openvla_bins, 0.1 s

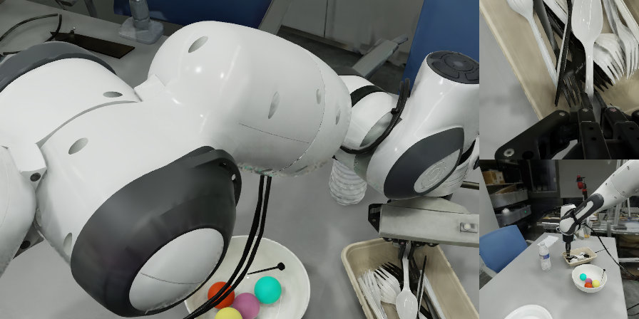R 247 135 961, 2 69 72, -99 -11 12, 9. Camera 835, 0 -71 -71

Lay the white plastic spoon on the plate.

128 125 125 128 128 128 0
